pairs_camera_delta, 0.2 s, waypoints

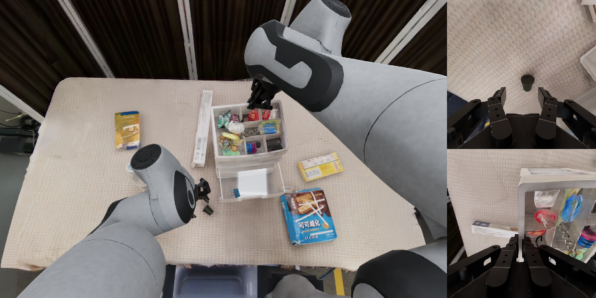R 85 -136 712, -35 37 86, 11 93 -35, 5. L -78 183 761, 25 52 82, 65 -71 25, 52. Camera 849, 1 -37 -93

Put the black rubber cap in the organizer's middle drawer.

R: position x=-1 y=+7 z=+8 rotation rx=-0.7 ry=+0.3 rz=+0.1 grip=-5 | L: position x=+8 y=-4 z=+5 rotation rx=-0.6 ry=+2.1 rz=-0.2 grip=+1
